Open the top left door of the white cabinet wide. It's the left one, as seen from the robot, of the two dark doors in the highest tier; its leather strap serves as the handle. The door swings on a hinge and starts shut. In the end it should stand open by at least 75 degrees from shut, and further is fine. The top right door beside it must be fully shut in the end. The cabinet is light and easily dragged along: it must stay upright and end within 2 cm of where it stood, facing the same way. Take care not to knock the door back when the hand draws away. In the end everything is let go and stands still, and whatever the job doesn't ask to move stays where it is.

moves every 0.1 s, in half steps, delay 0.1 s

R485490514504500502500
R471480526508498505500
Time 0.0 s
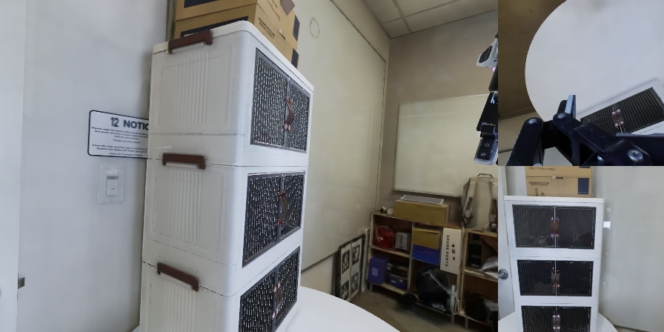C502 R599503348491598518413501451087e664425233

R452464545511498507489
R435454559513496511489
R425452566513496511491
R420452569513496511493
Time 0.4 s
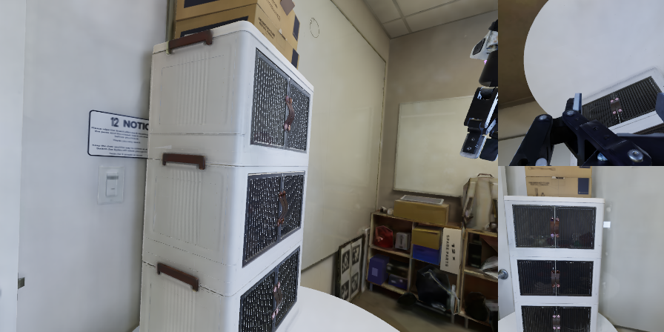C502 R593497354487596524414501450076e663424235

R416452571513496511492
R416452571513498511494
R416450571513498511492
R416450571513498513492
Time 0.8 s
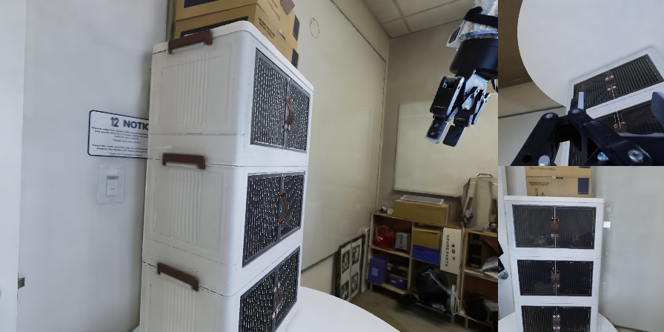C502 R585492361483594530415502448067e660420241

R415450569513498513494
R415450569513498513492
R416450571513498513492
R415450569513498513494
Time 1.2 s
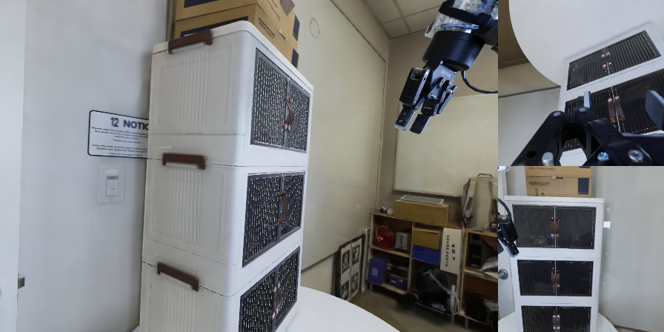C502 R574484371477590537416501446052e656416249

R416450571514498512495
R415450572514498512494
R416450571514498512494
R416450571514498515500
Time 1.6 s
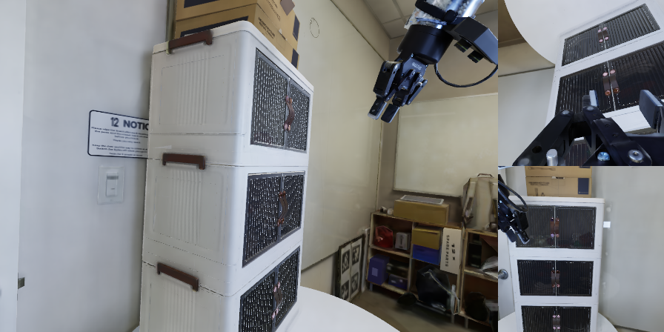C502 R565477380473586543417502444046e651413255

R416448571514498515500
R416448571514498515500
R416448571515498514500
R416448571515498514500
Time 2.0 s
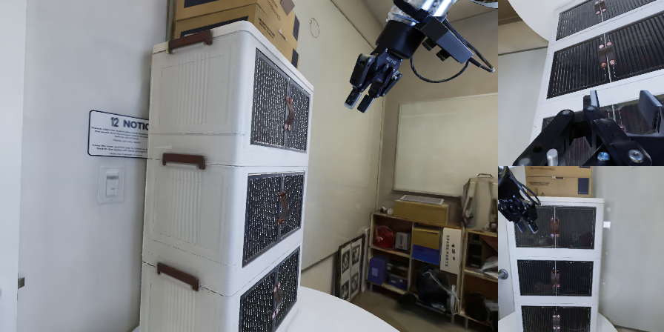C502 R555470389467581549418501443046e646411262

R419450567513498513500
R436462552509498511500
R442466546508498509500
R448468542508498509500
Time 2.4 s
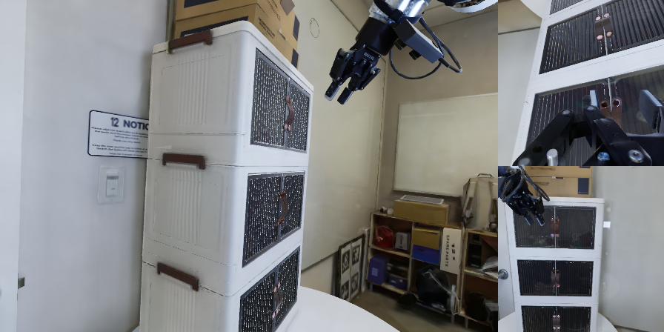C502 R547465396464577553419501442046e642410269

R453468538508498509500
R457472533508498509500
R462474530507500508500
R464478526507500508500
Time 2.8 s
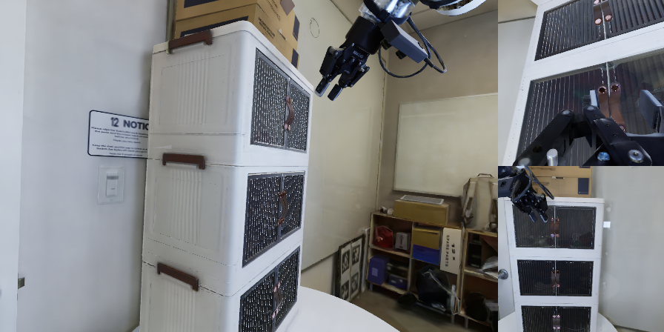C502 R543462400462574555419501441046e639410272

R468480524504500507500
R469480523504500507500
R471480522504500507500
R473480521506500506500
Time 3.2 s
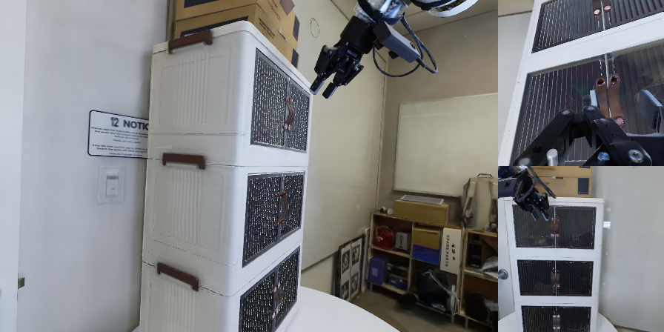C502 R541460402461573556419501441046e638410274

R475484517504500507500
R479486512504500507500
R483488510503500505500
R485490509
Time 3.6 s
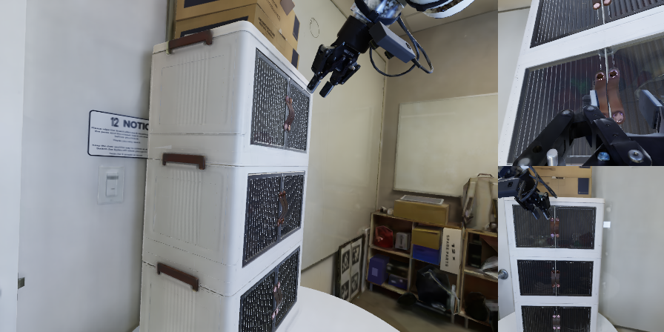C502 R540460403460572556419501441046e637410275

R485490509
R486490508
R487492505
R490496503
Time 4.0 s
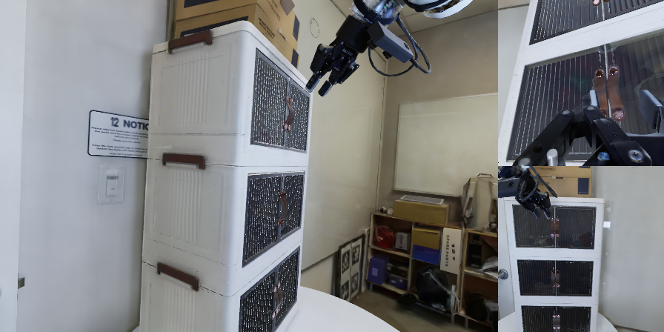C502 R539459404459571557419501441046e636410275

R494498501
hold
hold
hold
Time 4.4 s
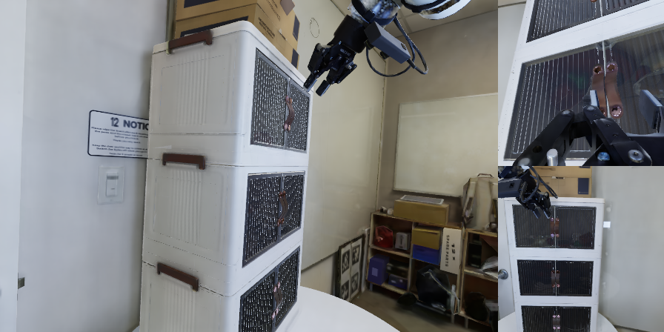C502 R537458404458571557419500441046e635410277

hold
R488524512500502500500
R476544522500504500500
R475548524
R473552532
R478544537
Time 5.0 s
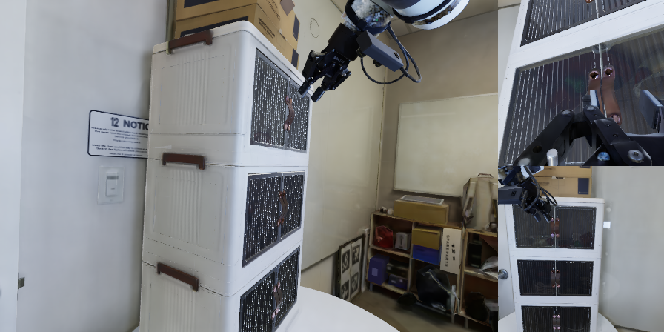C502 R533464406458571556419498442046e633410280

R480534537
R487524533
R490518529
R490514527
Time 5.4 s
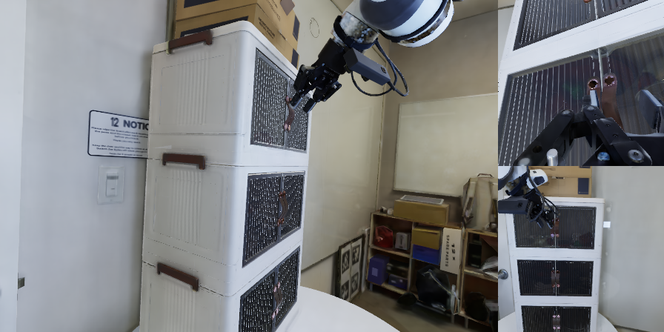C502 R530469410458571556418498442046e629411285

R491510524
R493510523
R497506518
R497506518
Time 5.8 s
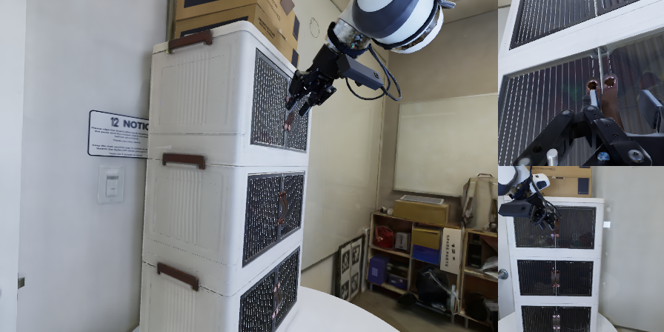C502 R528471412458571556418498442046e627412287

R497504518
R495504519
R499504517
R502502515
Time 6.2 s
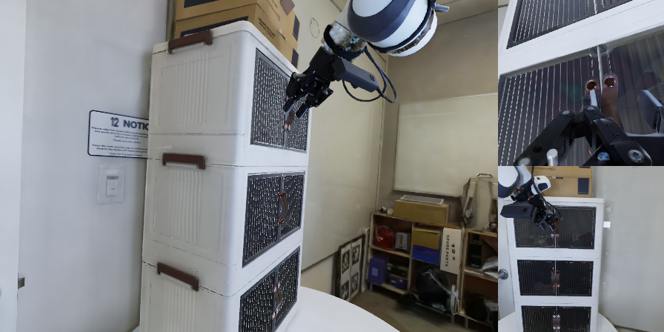C502 R527472413458571556418498442046e626412289

R504500511
R504500511
R504500511
R504500511
R503500510
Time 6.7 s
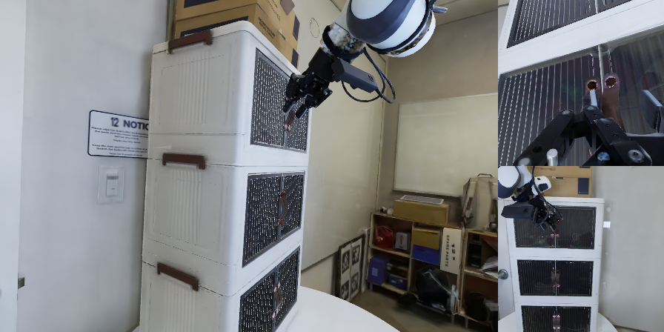C502 R527472414459571557418499442046e626412289

R502500508
R500500504
hold
hold
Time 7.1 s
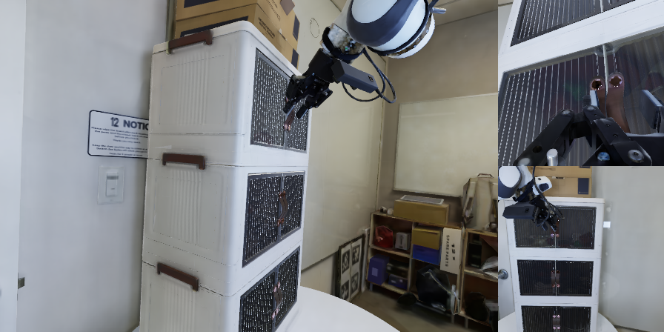C502 R527472414460571558418500442046e626412290

hold
R505500509
R513502518
R517502525
R517502529
R516502528
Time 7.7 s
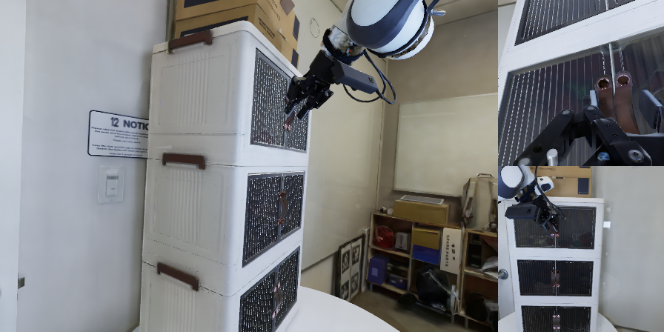C502 R529472417460571558417500444046e626412290

R514500524
R516500523
R520500523
R529500518
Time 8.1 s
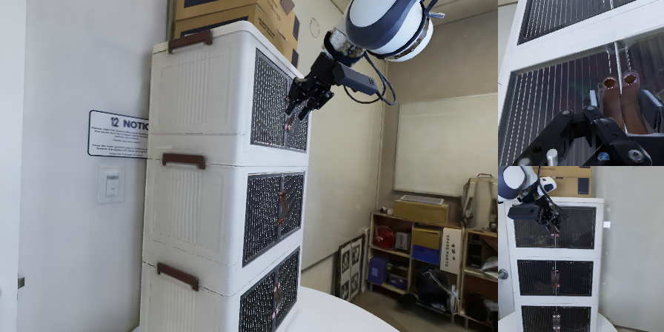C502 R529472418460571558418500443047e625413291

R538500512
R549498501
R564498490
R578498475502500499495
